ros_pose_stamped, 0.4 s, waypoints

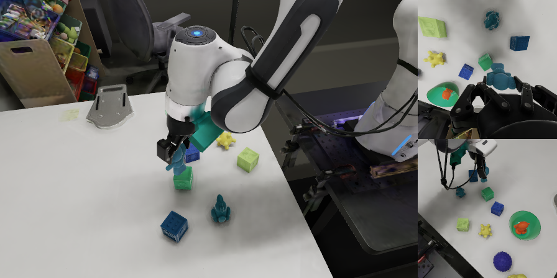R 604 -44 191, 18 -7 -98, 74 67 9, 71. Camera 611 400 726, -14 -66 -74, -98 21 0
pose: {position: {x: 0.6040, y: -0.0436, z: 0.1906}, orientation: {x: 0.409, y: 0.907, z: 0.004, w: 0.096}}
gripper: {position: 0.0711}

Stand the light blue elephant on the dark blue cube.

pose: {position: {x: 0.6299, y: 0.0467, z: 0.1683}, orientation: {x: 0.284, y: 0.948, z: -0.023, w: 0.140}}
gripper: {position: 0.0321}
